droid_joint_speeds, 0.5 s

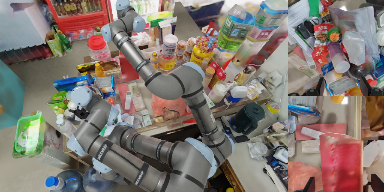R joints -49 -140 -28 -101 89 291, 697 199 306, 2 0 -100, 94 34 2, 88. L joints -26 -35 -139 -75 71 -107, 296 341 295, 44 16 -88, 15 96 25, 61. Camera -151 43 1097, 52 2 -85, 6 -100 1

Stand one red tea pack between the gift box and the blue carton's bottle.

[0.03, 0.18, -0.06, -0.12, 0.00, 0.03, 0.24, 0.00, 0.00, 0.00, 0.00, 0.00, 0.00, 0.31]
